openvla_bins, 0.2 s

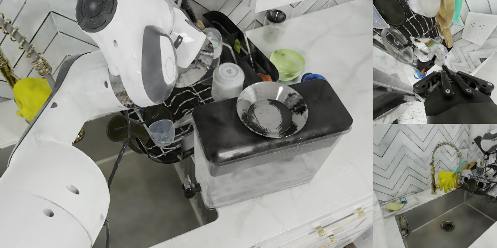R 29 -186 778, 42 -10 90, -13 -99 -5, 3. Camera 832, -1 -57 -82

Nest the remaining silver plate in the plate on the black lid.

130 123 113 109 139 112 1
